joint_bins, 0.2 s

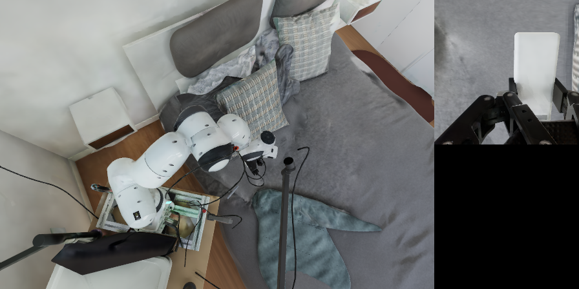R joints -49 49 -3 -112 9 160 -11, 352 -457 151, 0 1 -100, 73 68 0, 42. Camera -40 -313 1373, 34 7 -94, 20 -98 0

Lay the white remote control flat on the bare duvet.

128 162 125 164 137 126 120 4
